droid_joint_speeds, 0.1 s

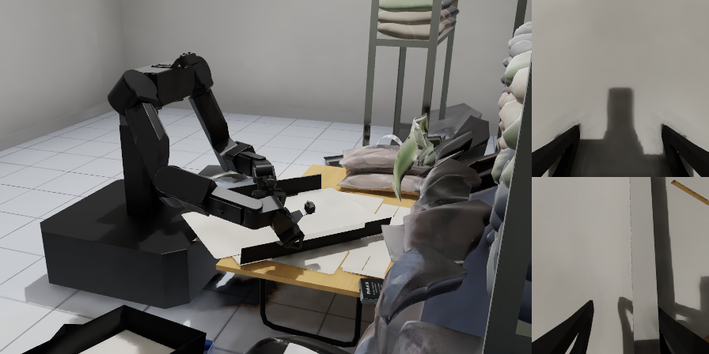R joints -47 28 34 -41 -60 48 62, 566 -241 49, 20 58 -79, 67 -67 -32, 52. L joints 20 -12 -41 89 23 -18 -56, 409 -33 16, 35 -55 -75, -85 -53 0, 79. Camera 1005 -1658 793, -33 88 -34, 94 35 0

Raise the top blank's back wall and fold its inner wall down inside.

[0.09, -0.01, -0.03, -0.19, -0.09, -0.08, 0.15, 0.55, 0.00, 0.00, 0.00, 0.00, 0.00, 0.00, 0.00, 0.20]
